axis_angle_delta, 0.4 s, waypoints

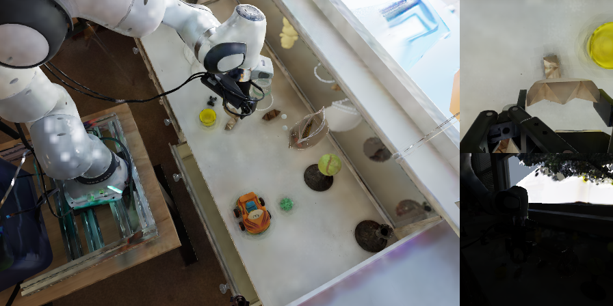R 460 -7 80, -15 -9 -98, -41 91 -2, 74. Camera 236 -462 877, 17 37 -91, 91 -42 0

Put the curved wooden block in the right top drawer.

position: -6.8 -8.7 4.5; rotation: 0.54 -0.59 -0.60 14.3; gripper: 3.3
